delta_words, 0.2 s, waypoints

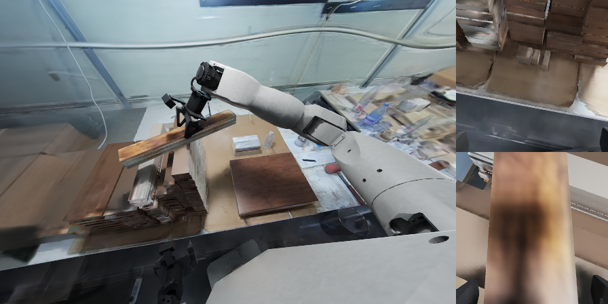R -176 336 378, -54 76 -35, -53 1 85, 76. L -200 644 13, -24 71 66, 94 0 34, 89. Base. Head -25 52. Camera 825, 0 78 62, 100 0 0

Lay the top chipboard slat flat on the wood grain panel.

R right 1 down 6 near 3 tipnear 1 tipright 1 close 42 L right 0 tipaway 0 B500500500 E500500
